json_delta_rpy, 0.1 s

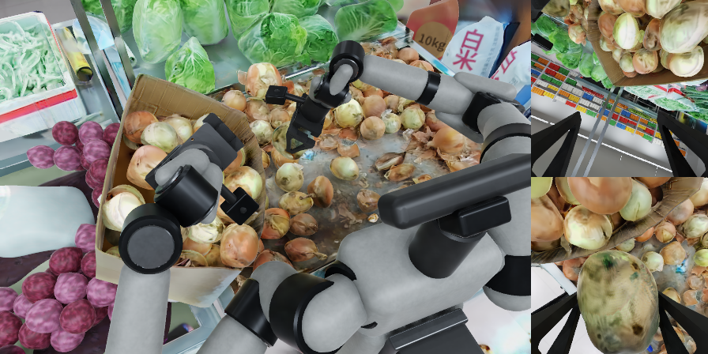R 442 -16 360, 17 33 -93, 82 -56 -5, 81. L 275 241 578, 78 -1 -63, -31 87 -39, 89. Camera -166 274 1068, 58 -21 -79, -34 -94 0

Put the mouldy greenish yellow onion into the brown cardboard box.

{"right": {"position": {"x": 7.3, "y": 9.1, "z": 4.3}, "rotation": {"roll": 0.1, "pitch": -0.7, "yaw": 0.2}, "grip": 0.45}}
